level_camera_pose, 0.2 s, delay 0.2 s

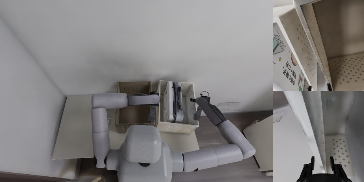R 472 1066 599, 13 83 54, -97 0 23, 39. L 134 1000 570, 12 86 50, -97 1 22, 40. Camera 1286, -1 84 55, 100 1 0
R618767400513583554403500523039 L533750392512586550403501522040

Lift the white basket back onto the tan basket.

R618766400513583554403500523040 L545754393513583555403500523040
